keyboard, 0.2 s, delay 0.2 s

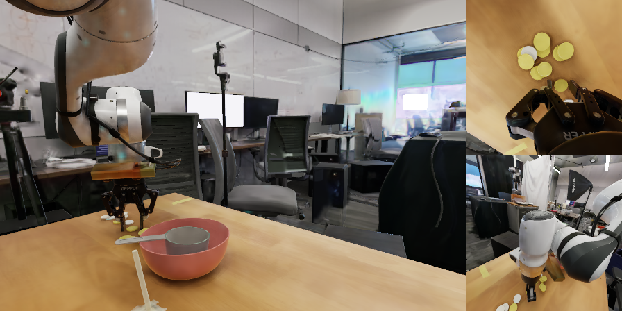R -265 273 686, 1 100 0, -99 1 -16, 39. Camera 285, 0 14 99, 100 2 0

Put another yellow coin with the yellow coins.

> a1 r18 s2 x23
